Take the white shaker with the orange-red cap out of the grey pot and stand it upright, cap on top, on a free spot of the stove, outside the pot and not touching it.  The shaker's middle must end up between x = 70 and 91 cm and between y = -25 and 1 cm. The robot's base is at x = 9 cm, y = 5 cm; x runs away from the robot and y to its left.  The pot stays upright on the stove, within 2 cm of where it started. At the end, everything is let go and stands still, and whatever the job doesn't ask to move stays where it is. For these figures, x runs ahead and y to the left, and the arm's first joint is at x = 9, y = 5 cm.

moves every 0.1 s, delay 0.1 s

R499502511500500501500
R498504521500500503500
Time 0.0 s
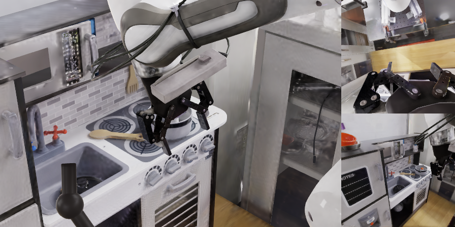C531 R508647465532595498421526444088e583553403

R497507543500500505500
R496510563500499506500
R495513579500499506500
R493514588500498506500
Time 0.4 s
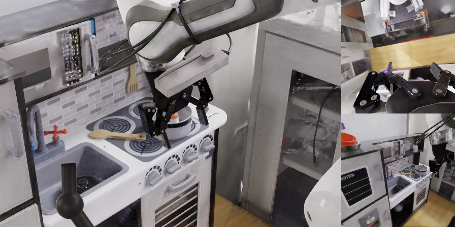C531 R507650478527596498419521445088e580553408

R490515592500498506490
R489516593500498507490
R488516594500498507485
R488516594500498507494
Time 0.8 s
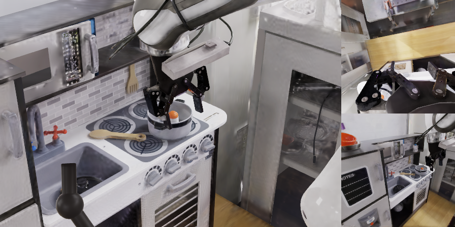C531 R506655503519598499418515444077e572553420

R488517595501498507487
R487518594500498507493
R487520593500498508488
R485522593500498509495
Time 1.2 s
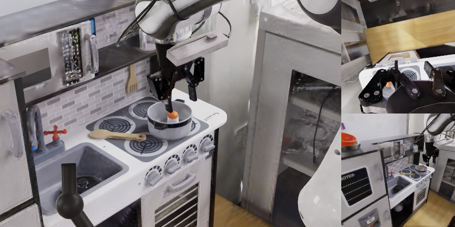C531 R505660528512599500418510444063e563556435

R485524590500498509491
R485526587500498508500
R486526576499498507500
R487525567500498507500
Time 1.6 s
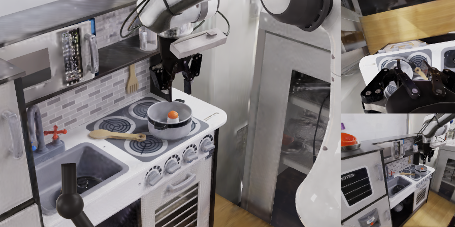C531 R503667551505600500418504443053e556562450

R488520551500498506500
R489516540500499505500
R491507526500499503500
R492501517501499503500
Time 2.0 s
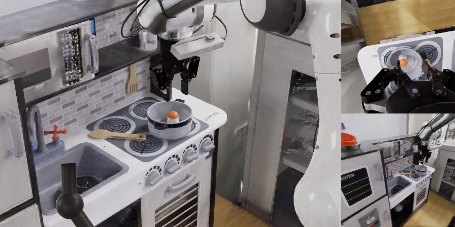C531 R501674562502600499418502443053e552569460

R493497511
R495496508
R495496507
R496497506
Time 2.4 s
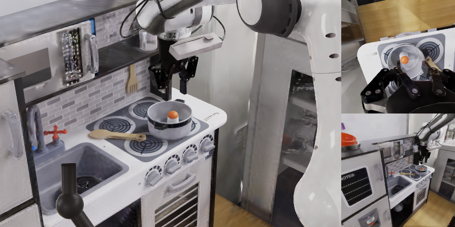C531 R501674564502600500418501443053e551570461

R497498506
R498499505
R499501504
R499501502
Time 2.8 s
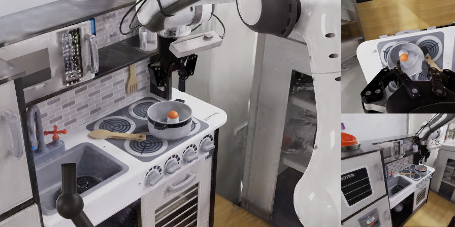C531 R500673565500600500418500442053e551570462

hold
hold
hold
hold
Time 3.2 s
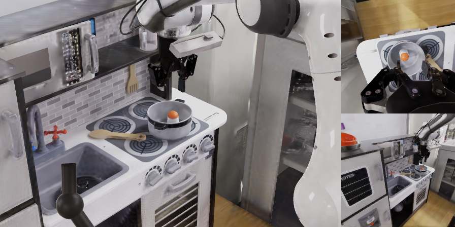C531 R500674565500600500418500442053e551571463

R501509503
R501520506
R502533508501500501500
R502543509
R502546506
R502544501501500501500
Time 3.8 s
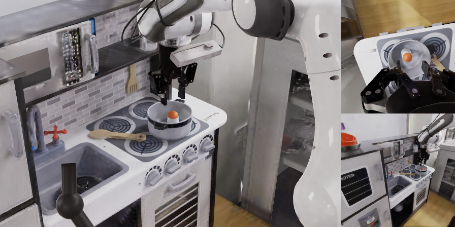C531 R500684569499600501418500442053e549574466

R501536498
R501529496
R502521495
R502515495
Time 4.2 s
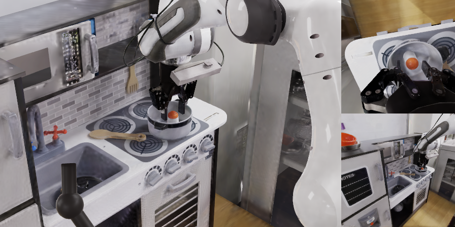C531 R500695569499600502418500442053e548578469

R502509495
R502505495
R502502495
R502501494
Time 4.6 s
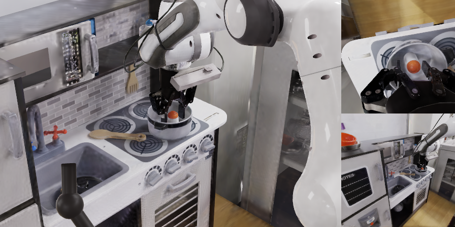C531 R500697570499600502418500442053e547579470

R502501494
R502500494
R502499495
R502497496
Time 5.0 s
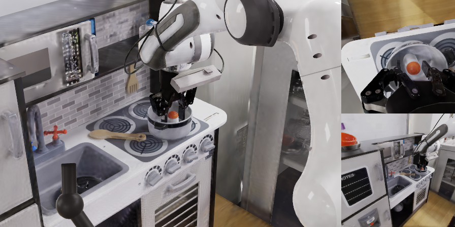C531 R500698569499600502418500442053e548579470

R501496497500500500460
R501496498500500500460
R501497498500500500460
R501499499500500500460
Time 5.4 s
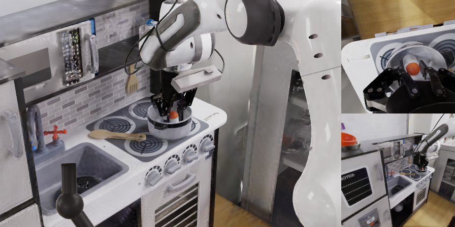C531 R500697568498600502418500442031e548579470

R501500499500500500469
R500501500500500500469
R500492501500500500469
R499483501
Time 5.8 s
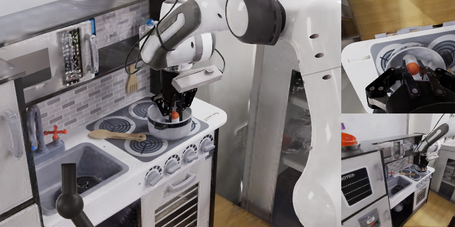C531 R500697568498600502418500442031e548577469

R499466501
R500452500
R501447498
R501447498
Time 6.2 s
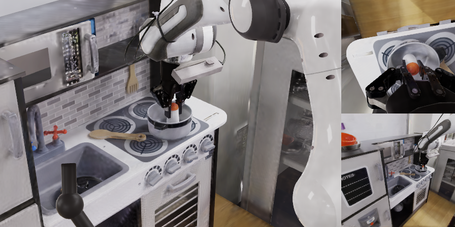C531 R500687568497600504418500442031e550575466

R501464499
R501481500
R501495501498500498490
R501502501498500498490
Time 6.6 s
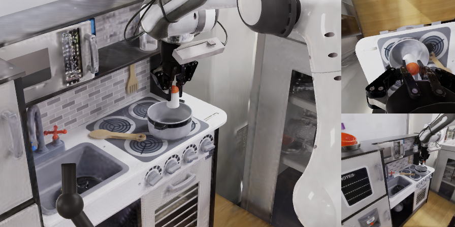C531 R500677567497600504418499442031e552571463

R500503503
R499502505
R499502506
R499501505
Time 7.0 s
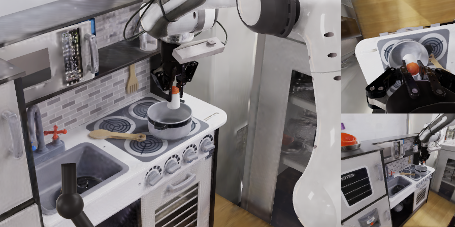C531 R500677567498600502419499442031e551571463

R500501503
R501500502
hold
hold
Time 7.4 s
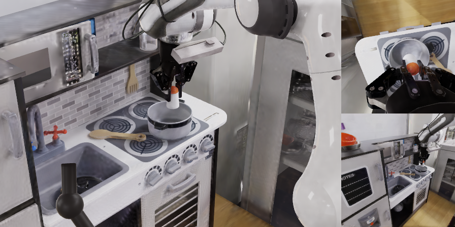C531 R500678568498600502419500442031e551572464

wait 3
R491499489
R481500479
R471500469
R466499461
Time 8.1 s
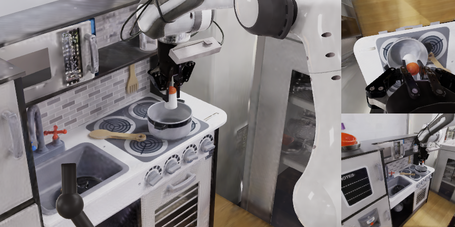C531 R495678565498600502419500442031e550572463

R465498457
R477497466
R480499467
R480502466
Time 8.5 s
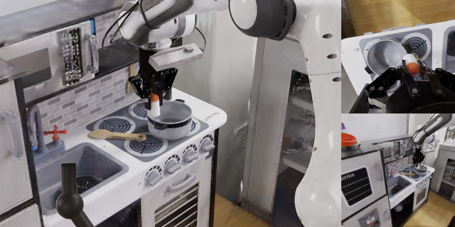C531 R486678557499600501419500442031e547571461

R477504464
R476515465
R478523469
R485524476
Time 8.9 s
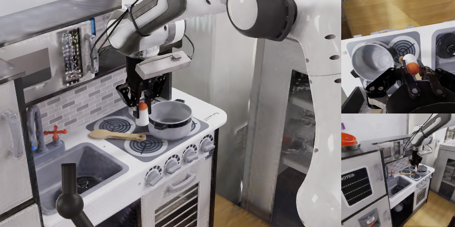C531 R478682548499600500419500442031e546571459

R492527484
R496527491
R498527495
R498522497
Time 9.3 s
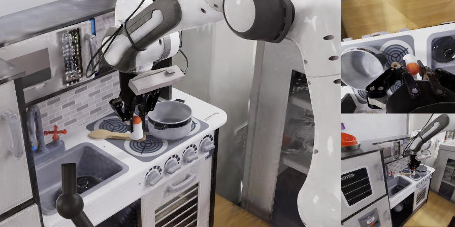C531 R476690544499600500419500442031e544572459

R498519497
R497516498
R497514498
R497513498
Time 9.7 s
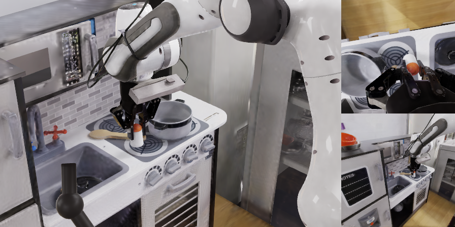C531 R476693544499600500419500442031e543573460

R498512497
R498512497
R498512497
R498510497
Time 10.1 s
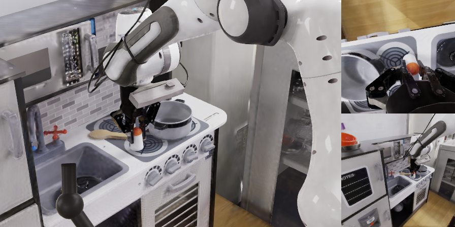C531 R476696544499600500419500442031e542574461

R498507498
R498505498
R498504498
R498503498
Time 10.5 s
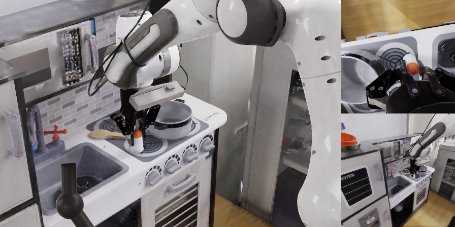C531 R476697544499600501419500442031e542574461

R498503498
R499503497
R500502497
R501501497
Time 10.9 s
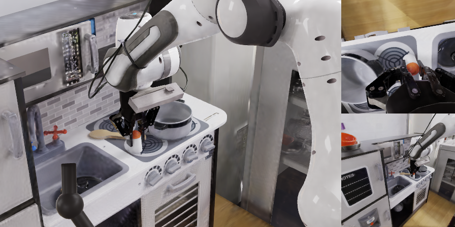C531 R475698544498600502419500442031e542574461

R502501497
R502501497
R502501497
R502501497
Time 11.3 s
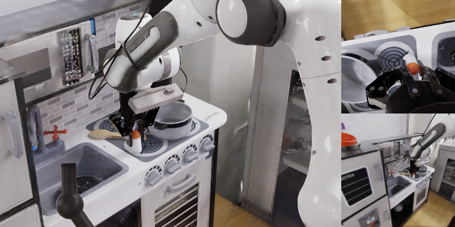C531 R475698544498600503419500442031e542574461

R502501497
R502501498
R502501498
R502501499
R502501499
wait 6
R501500499499500499526
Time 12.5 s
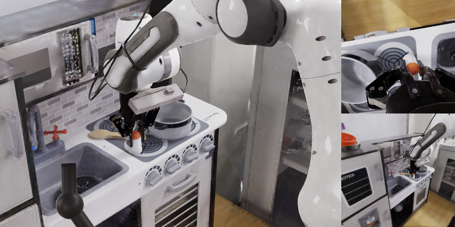C531 R475698544498600503419500442031e542574460

R501500499499500499526
R501500499499500499526
R498498502500500500518
R494488504501500501508
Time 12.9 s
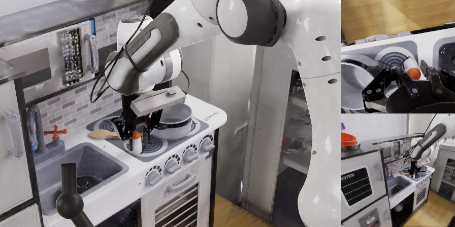C531 R478700542500600501418501442056e542574460

R494480504
R496467501
R499455498
R504443491501500501516
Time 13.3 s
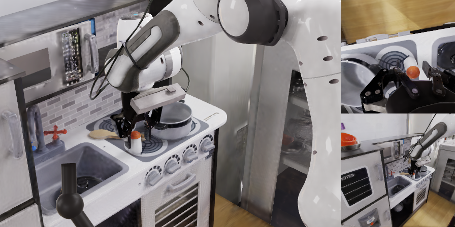C531 R477695542500600501418501442056e543571458

R509436484501500501516
R512441479501500501530
R514449476501500501520
R511467480501500501516
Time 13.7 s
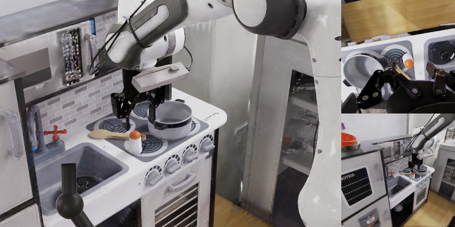C531 R480679539500600502418501442077e548566452

R507481486500500501510
R503492492
R500496496
R498497498
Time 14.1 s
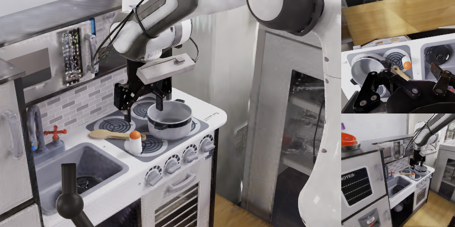C531 R482675535500600502419501442088e551562448

R497496499
R497495500
R497495500
R498496500
R498498500
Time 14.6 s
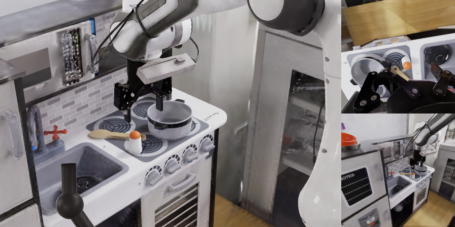C531 R482674535499600502418500442088e552562447

hold
hold
hold
hold
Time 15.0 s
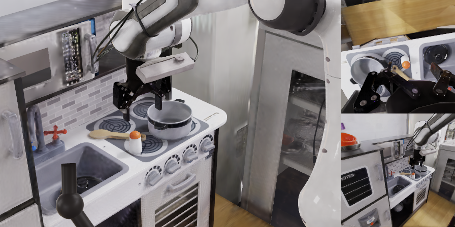C531 R481674535499600502418500442088e552562447

hold
hold
hold
hold
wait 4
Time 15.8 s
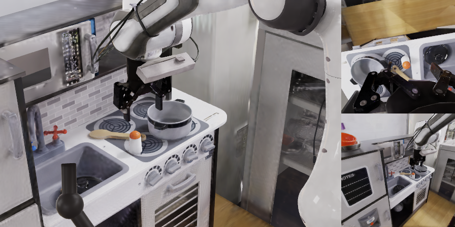C531 R482674535499600502418500442088e552562447

hold
hold
hold
hold
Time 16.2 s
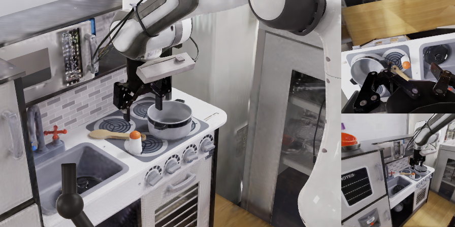C531 R481674535499600502418500442088e552562447

hold
hold
hold
hold
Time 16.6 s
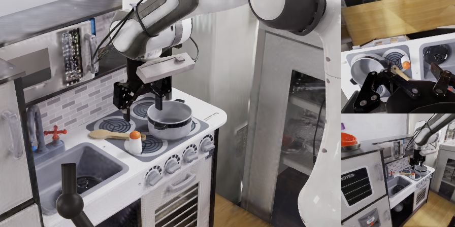C531 R481674535499600502418500442088e552562447

done
